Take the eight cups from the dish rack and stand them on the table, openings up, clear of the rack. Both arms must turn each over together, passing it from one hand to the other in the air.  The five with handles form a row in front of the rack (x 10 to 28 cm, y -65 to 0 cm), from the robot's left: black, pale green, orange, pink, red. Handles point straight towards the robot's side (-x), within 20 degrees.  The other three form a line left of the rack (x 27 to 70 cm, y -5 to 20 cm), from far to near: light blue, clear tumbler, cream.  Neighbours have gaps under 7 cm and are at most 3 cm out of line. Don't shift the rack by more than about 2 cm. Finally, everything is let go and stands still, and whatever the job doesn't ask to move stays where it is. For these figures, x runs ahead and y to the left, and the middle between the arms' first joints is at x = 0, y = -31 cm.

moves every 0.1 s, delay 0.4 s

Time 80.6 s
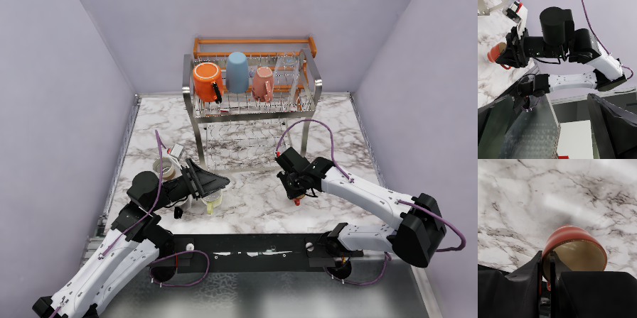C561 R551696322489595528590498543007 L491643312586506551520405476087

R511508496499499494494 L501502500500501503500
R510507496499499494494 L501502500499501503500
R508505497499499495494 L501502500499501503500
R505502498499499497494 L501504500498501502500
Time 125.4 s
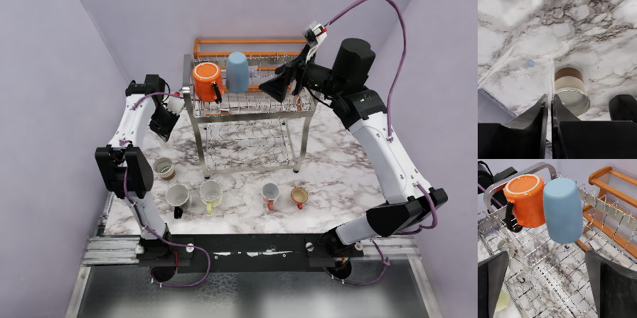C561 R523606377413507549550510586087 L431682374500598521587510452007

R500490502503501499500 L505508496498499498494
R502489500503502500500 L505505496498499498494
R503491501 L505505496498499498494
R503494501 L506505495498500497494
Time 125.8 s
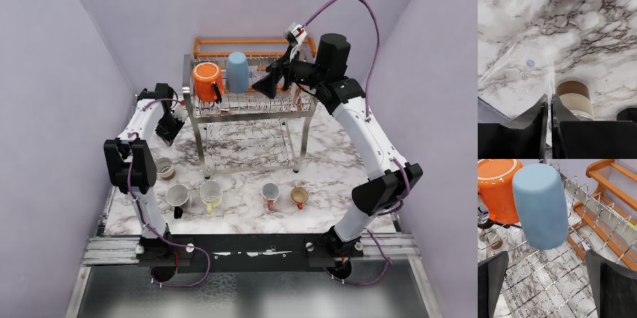C561 R519615386412512546547506588087 L431690375498598518587510451007

R503494501 L506505495498500497494
R503494501 L505505495498500498494
R503494501 L505503496
R503496501 L504501498
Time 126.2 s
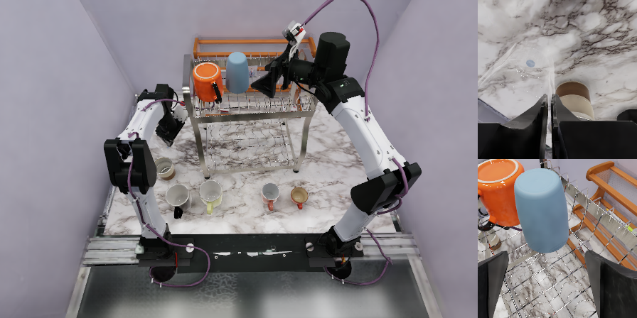C561 R519613386412511546546505589087 L431691375498598518587511452007

R502498500 L503500499
L502500499
hold
hold
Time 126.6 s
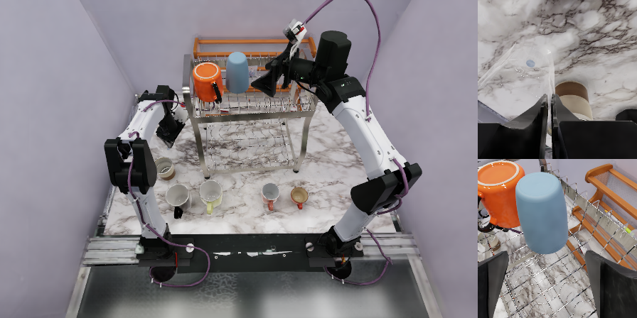C561 R519612386412511546547504588087 L432692374498599517587510452007

hold
hold
hold
R494500503499502499500 L499503500
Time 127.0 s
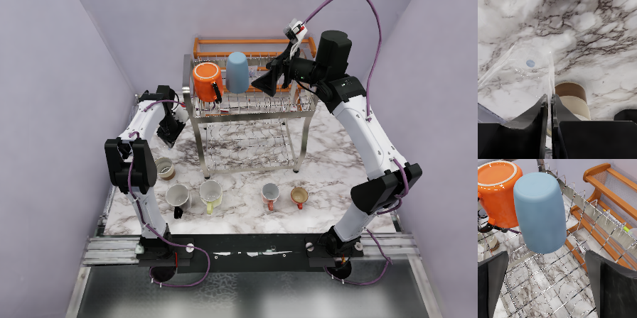C561 R519612386413511547548504588087 L432692374500599517587509452007

R488500506498505498500 L499506501501500501494
R479502508498507497500 L499508501
R473509511496508497500 L498508503
R471518515494507496500 L498507504503499502494
R471520518494507496500 L498507505504499502494
R473518520495506497500 L498507503503499502494
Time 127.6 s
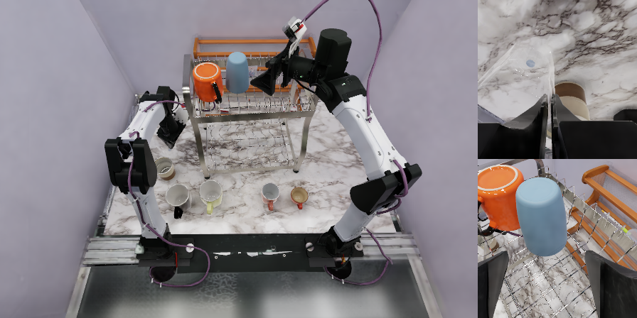C561 R517609385414511549550502587087 L432694373500599515587508452007

R474515519496504498500 L498504504503499502494
R478512518497502499500 L498499505503500502494
R481511518 L498497504503500502494
R485512515 L498497503
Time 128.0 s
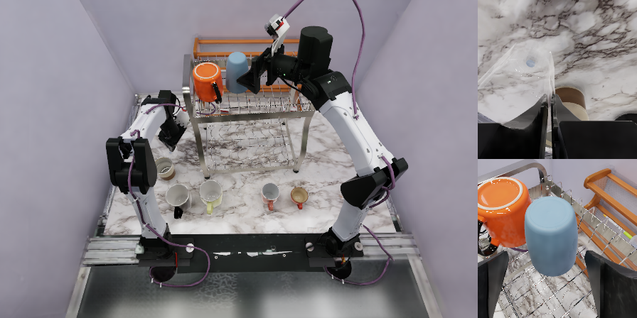C561 R507611388416514552553502585087 L432698372500599515587507452007

R488512513498500500500 L498497503
R491512509 L498497503
R494510507 L498497503
R496508505 L498497503
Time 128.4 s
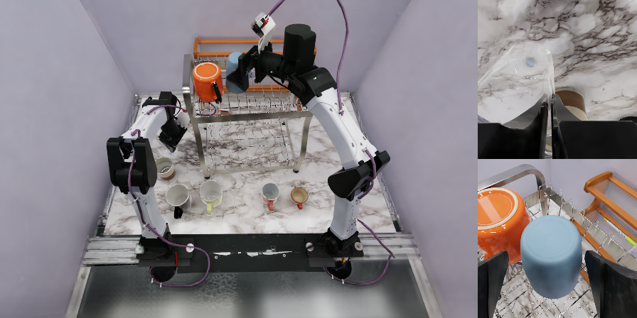C561 R501611392417515553554501584087 L433698372499599515587508452007

R496506505 L498497502
R496506505 L498496502
R496506505 L498496501
R496506504 L498496501
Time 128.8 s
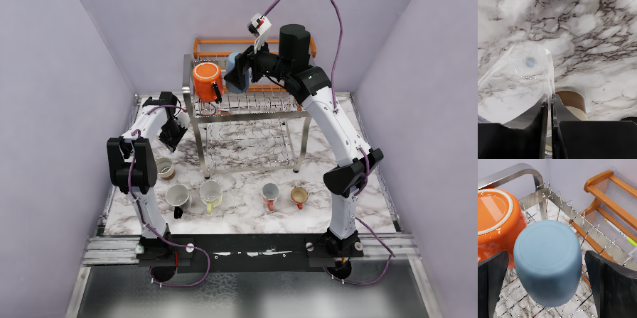C561 R500613393417515553554502584087 L433698372499599516587509452007

R497504503 L498496501
R498501501 L499496500
L499496500
R500498500 L499497500
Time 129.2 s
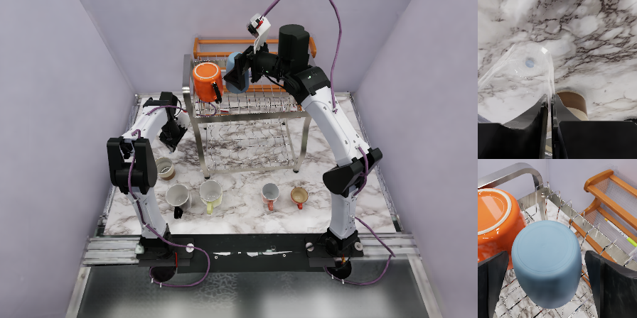C561 R499614394417516553554502584087 L432698373498599517587510452007

R500498500 L499498500
hold
hold
hold
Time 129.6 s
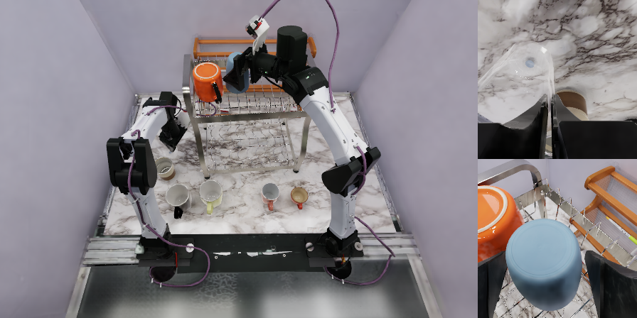C561 R499615394417516553554503584087 L432697373498598518587510452007

hold
hold
hold
hold
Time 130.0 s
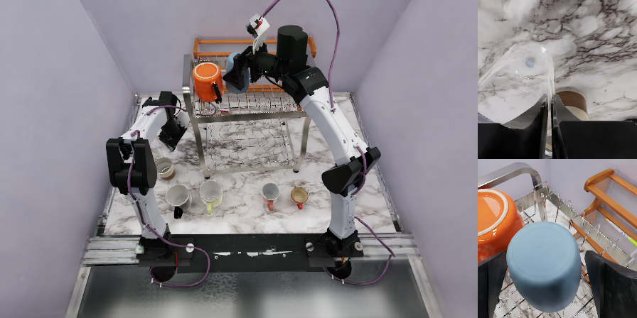C561 R499614394417515553554503584087 L432697373498598518587510452007

hold
R501498499
R501498499
R501498499
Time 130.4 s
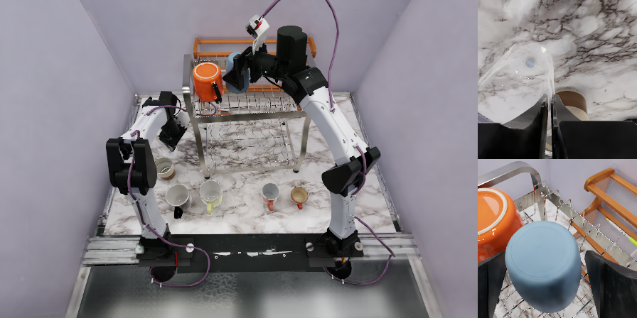C561 R498615394417516553554503584087 L432697373498598518587510452007

R501498499500500500460 L500500500499500500529
R501498499500500500460 L500500500499500500529
R501498499500500500460 L500500500499500500526
R501498499500500500460
R501498499500500500460
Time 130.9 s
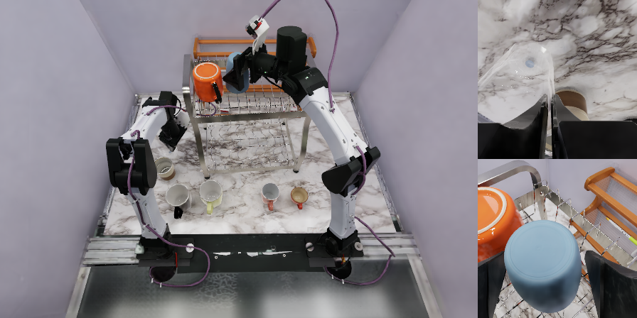C561 R498615394417516553554503584076 L432697373498598518587510452009

R500498499500500500460
R501498499 L501502500
R500497499 L501500499
R500496500501500501490 L501498497
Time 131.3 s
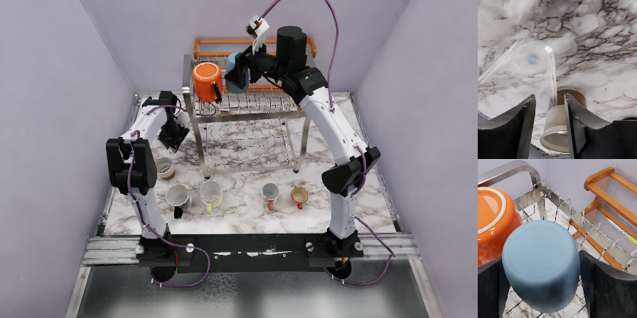C561 R499615394417516553554503584071 L432697373498598517587511452035

R500490499502500502490 L500491496498500499500
R500485500504500504490 L500484495497499499500
R501482500504501505490 L501474495498499498500
R502479499504501507490 L502470493498499496500
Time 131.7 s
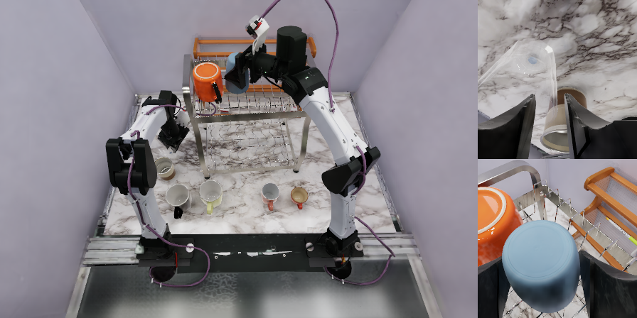C561 R499615394417516553554503584071 L432696373498598517587510452035

R508469496504501509490 L502465488499497492500
R513460493504502512490 L502459485500494488500
R524443483502504516490 L500449478504489481500
R536427475502506521490 L499440472508485475500
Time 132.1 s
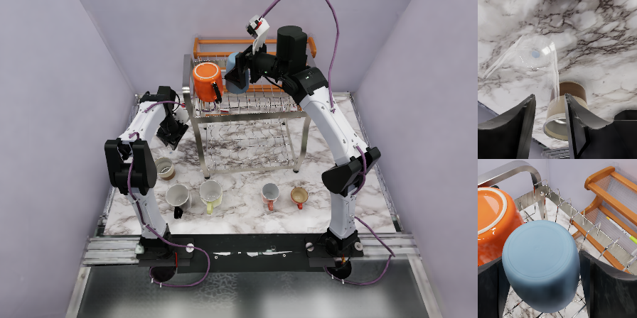C561 R499615394417516553555504584071 L432690373498598518587511452035

R538422468499508525490 L506433472514482470500
R533426464496508528490 L515431477519482468500
R522442465490508529490 L529434479520483465500
R513460470485507529490 L539441478519484463500
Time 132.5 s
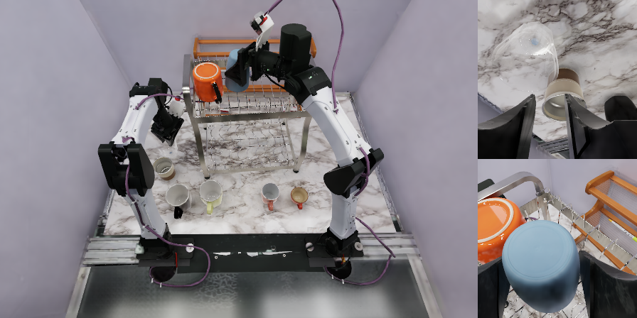C561 R502608391417510555556512582071 L431678370508598520591501459035

R507478475480507528490 L544447478518486462500
R502487476478506528490 L546449480519486462500
R499491475477506528490 L547448482519488462500
R499489474478506529490 L547447484520489462500
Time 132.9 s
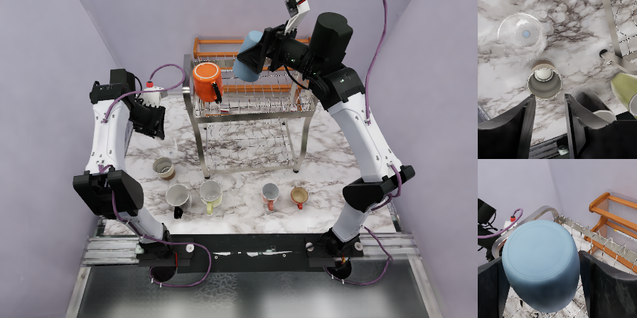C561 R511589379421495561557532576071 L433656361526586543595483475035

R499489474479506529490 L545447486519490463500
R499491475479506529490 L543448488519491463500
R498495477479506528490 L541448490519492464500
R497498479479506528490 L540447492519493465500
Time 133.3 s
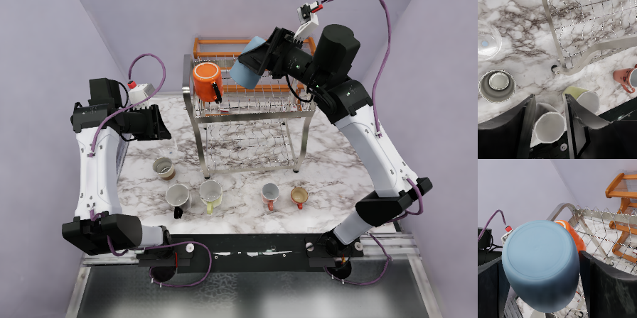C561 R509591370426495567551561561071 L445642351542566562589458484035

R496502480479506527490 L538445494520494464500
R496505481478506527490 L536443495521494463500
R496507482478506527490 L532444497521494462500
R495508483478506527490 L529442497521494461500
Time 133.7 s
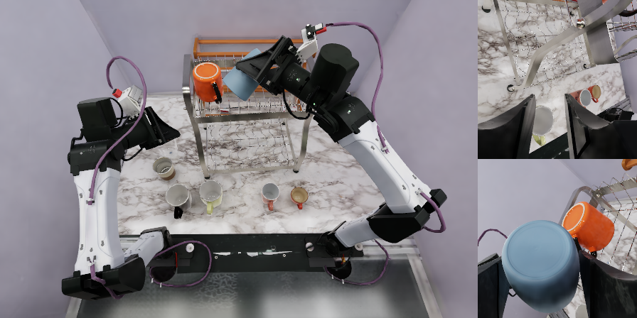C561 R507592361429496571537583542071 L456629344550540577575436485035

R495510484479506525490 L526446497520496463500
R494511484480505523490 L523452496518497465500
R496507488486504517490 L518466497513499474500
R497502491491502512490 L515477498509501482500
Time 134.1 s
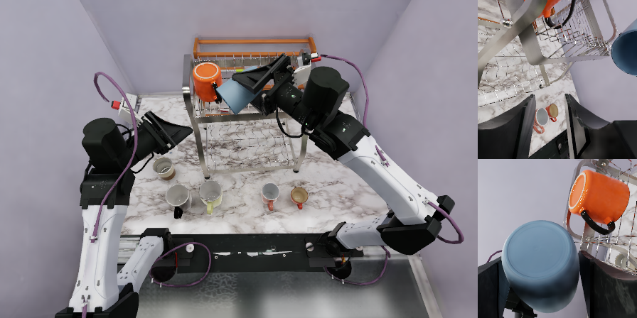C561 R503598352433500574521596518071 L468618339556509582552419474035

R500495497497502509490 L506486502506500489500
R502494499500502506490 L502491504505499493500
R503495500501502505490 L500496505504499495500
R502495500502502504490 L501498504503499497500
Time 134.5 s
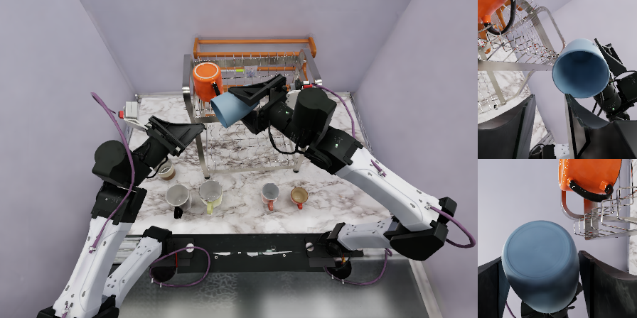C561 R500603347434505575507600499071 L477609335558485580530412463035

R502495500502501504490 L502499503503500498500
R501495499502501503490 L502500503502500498500
R501495499502501503490 L501500503
R501495499 L501499502
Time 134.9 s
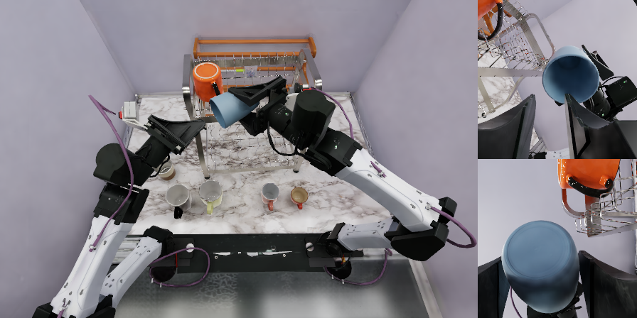C561 R500603346434505575505600497071 L477607335556481581527412461035

R501496500 L501498502
R501498501 L500498501
hold
R500502501
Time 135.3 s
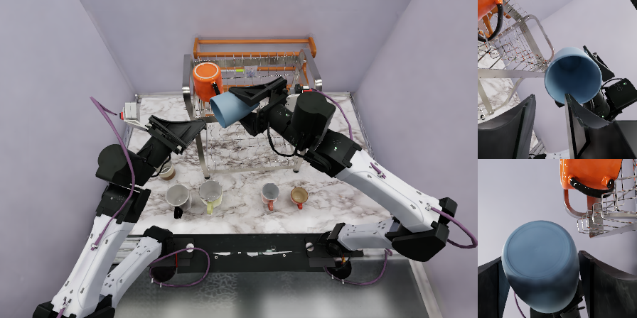C561 R500602346435503576502600499071 L477607336556479581525412460035

R500502501
R500502501
R500502501
R499502500
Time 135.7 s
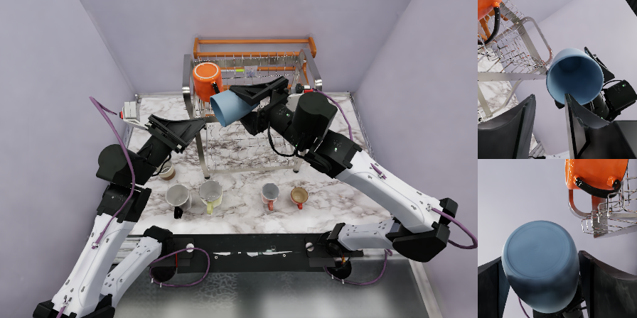C561 R500601346435501576501600499071 L477606336555478580525412459035

hold
hold
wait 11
L505496504503499499508
L509494508505499498508
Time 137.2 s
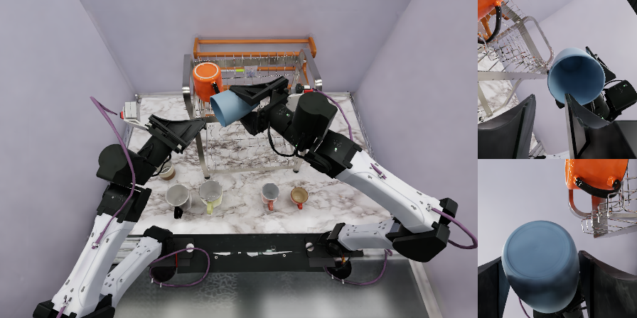C561 R500601346435501576501600499071 L477607336555479581525412460035

L514492512506500497506
L516491514507500497500
L516489515507500497500
L516487513507500497500
L516488511506499498500
L515487509505499499500
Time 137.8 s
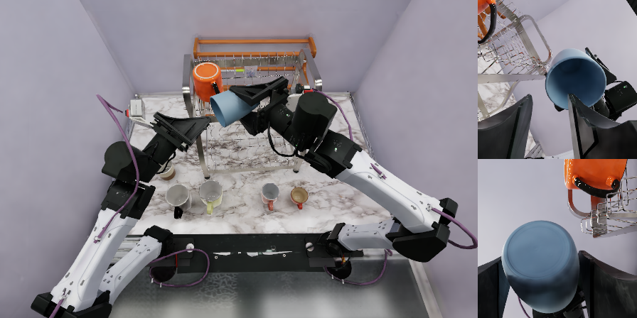C561 R500601346435502576502600499071 L481607339557478579523412459042

L511489505505499500500
L507488502505499500500
L502486500506499499500
L500484498506499499500
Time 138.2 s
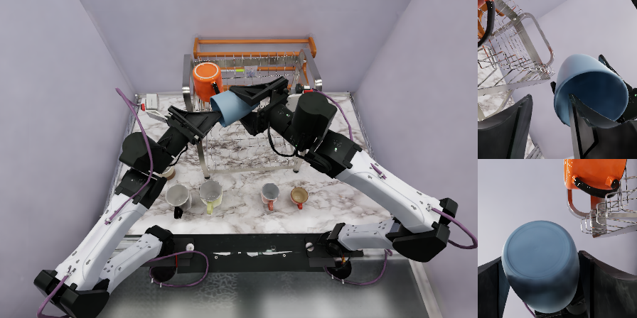C561 R500601346435502576502600499071 L488610344558480579522411461042

L499483497507499499500
L499483497507499499500
L499483497507499499500
L499483497507499499500
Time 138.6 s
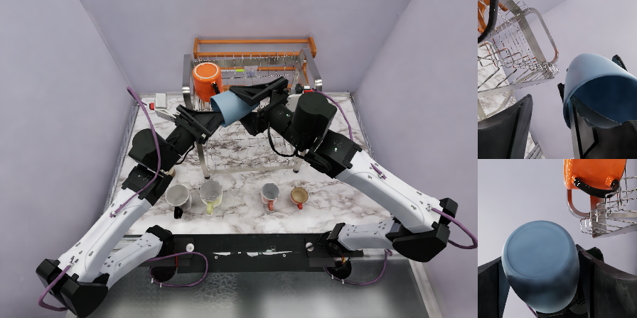C561 R500601346435502576502600499071 L490611346558482579523410462042

L499485497506500499500
L499488498504500499500
L499494499
L500499500
hold
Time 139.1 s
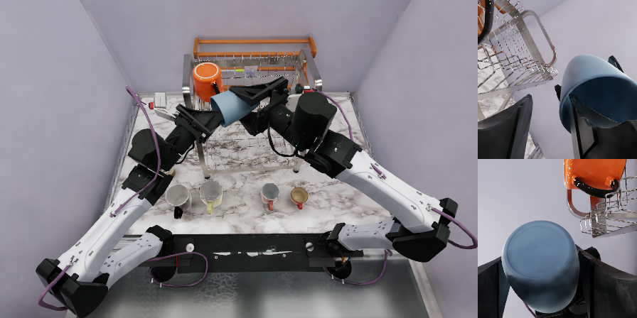C561 R500601346435502576502600499071 L490609345558479579523412459042

L500502500
L500502500
L500502500
L500502500
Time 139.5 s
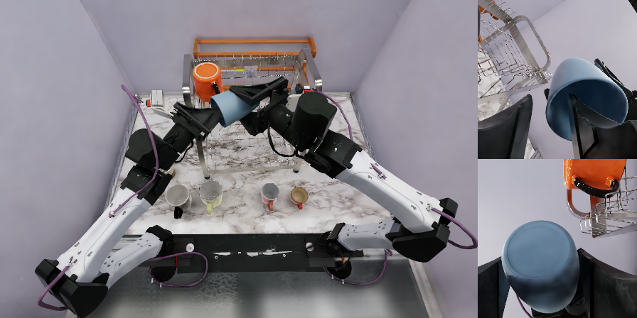C561 R500601346435502576502600499071 L490607345558476578522412457042

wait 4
L500502500
hold
hold
hold
L500500500500500500464
L500500500500500500464
L500500500500500500475
hold
hold
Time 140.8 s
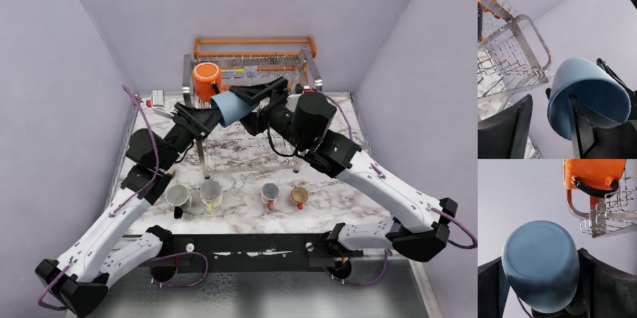C561 R500602346435502576502600499071 L490607345558477578522412458032

hold
hold
hold
hold
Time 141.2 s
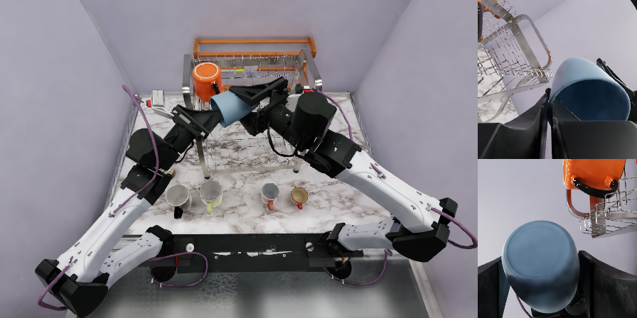C561 R500602346435502576502600499071 L490607345558477578522412458007

hold
R501500501500501499518 L499496499501500499494
R502502503500502499518 L498492498502500497494
R502506503500502498517 L498493498502500498494
R502509503499502497500 L498492498502500498495
R505512498498501496500 L498492498
R509515493498502495500 L498492498
R516516484499501493500 L497493498499501499495
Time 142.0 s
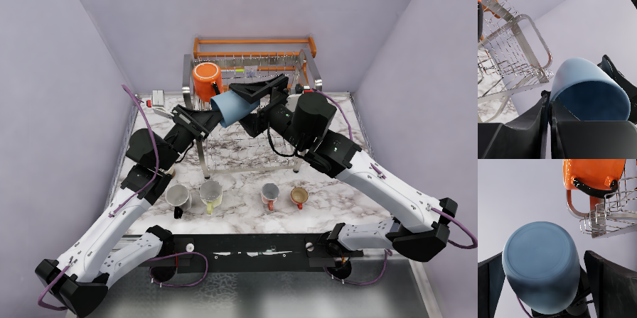C561 R500602346435502576502600499087 L490607345558477578522412458006

R525517475500501491500 L495494499497501500495
R529510469505499488500 L479491505493498502495
R530506470510498485500 L463490513490494503495
R524503479514498482500 L446486519487490504495
R516505487515497479500 L441486519486488505495
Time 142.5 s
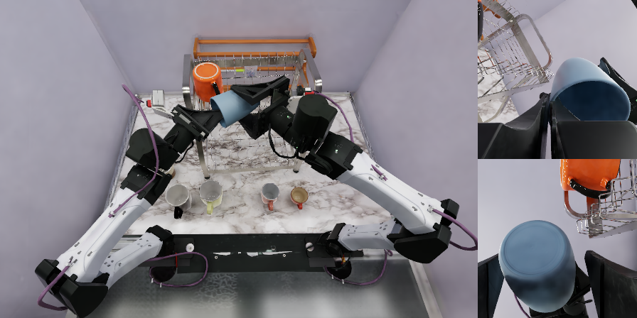C561 R503603344436503577503600498087 L490607345558478579523412459006

R507512496515497476500 L441491520484489506495
R503513500515497475500 L442498523481489507495
R502508504517497476500 L441507527478489508495
R500506506518496475500 L439512528478488509495
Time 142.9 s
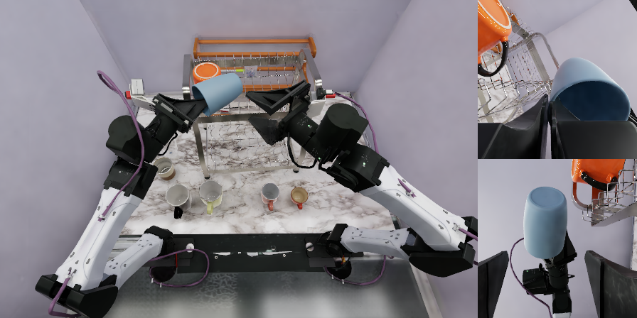C561 R511598337435497576509599511087 L473600351546485587532411468006

R498507509518496475500 L440520528477488511495
R497508510518496474500 L441527527477489512495
R496509511518496474500 L446536527476490513495
R496509511518496475500 L450544526475491514495
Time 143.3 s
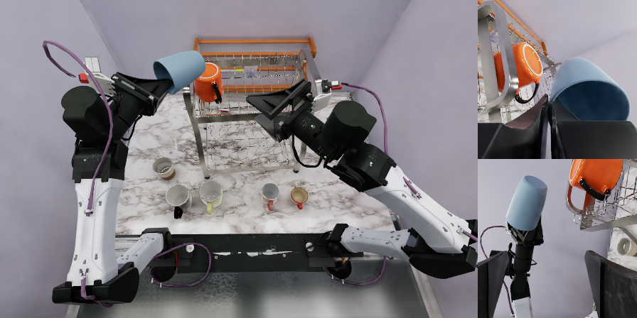C561 R512597338433497575525593527087 L451594359530501596542410488006

R496510512518496475500 L458554526473494516495
R495510513518496475500 L462559526472495517495
R495510514518496475500 L466565526471497519495
R494509514518496476500 L469569525470497519495
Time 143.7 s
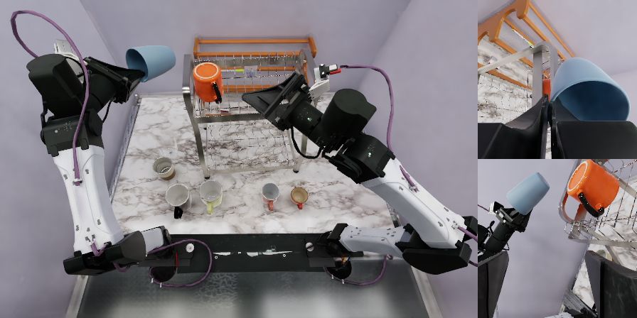C561 R512596342431496573541581543087 L432599369515523596552415512006

R495510514517496476500 L474572524470498519495
R494510515517496477500 L477572522470499519495
R494511516517497477500 L483573521471501519495
R494512516517497477500 L485572520472501519495
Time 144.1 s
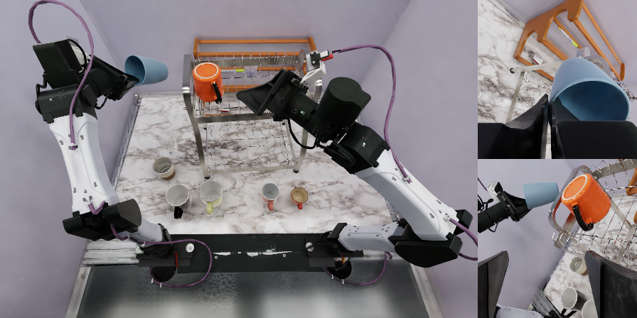C561 R510596347429497570553564556087 L422615379505549587563431535006

R492513517516497478500 L486573518473501519495
R492513518516497478500 L487573518474501518495
R490512520516497480500 L488573521476502518495
R488511521516497481500 L489574524479502518495
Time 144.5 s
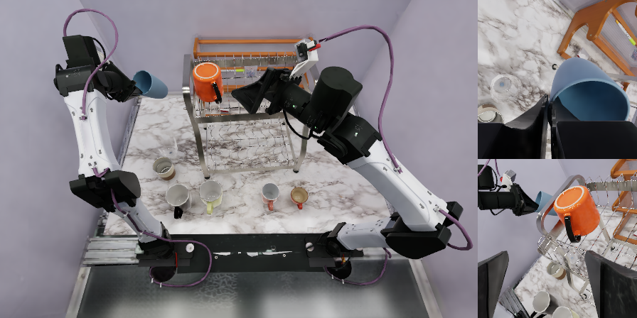C561 R507597352427498568560544566087 L416636388495571570573455551006

R484515524516496481500 L492578522481502516495
R480518527516496482500 L494582520482502514495
R477524528512497484500 L496570514489501510495
R474527529509498487500 L497561508493501506495
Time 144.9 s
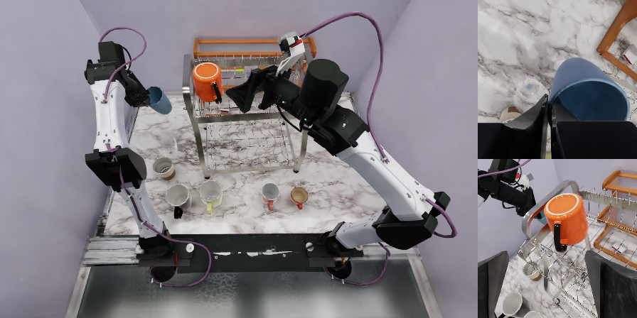C561 R504599358425500566564524573087 L414658397485585551580480557006

R479525521505498490500 L498544497494500503495
R485520513501498493500 L498524495497500501495
R493508505501498496500 L499507498
R498498500502498499500 L499503498
